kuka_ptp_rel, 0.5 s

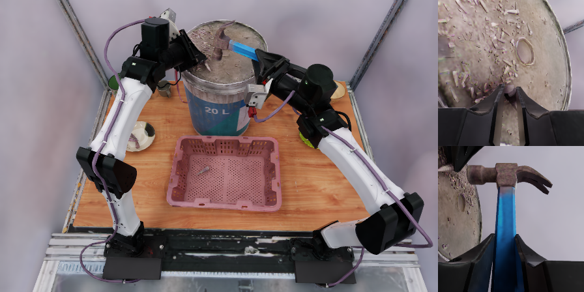R joints 26 78 78 8 -26 -81, 392 -71 469, 62 78 11, 2 -16 99, 25. L joints -19 107 123 -38 10 -36, 483 86 392, 80 -46 -37, -17 -78 61, 16. Camera -175 5 968, 51 3 -86, 2 -100 -2

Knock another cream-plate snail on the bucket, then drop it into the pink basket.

R: PTP_REL {A1 0.10, A2 0.41, A3 0.02, A4 0.55, A5 0.06, A6 0.09}
R: GRIP(0.0)
L: PTP_REL {A1 -1.62, A2 -19.29, A3 -11.21, A4 -8.12, A5 0.84, A6 15.36}
L: GRIP(0.0)
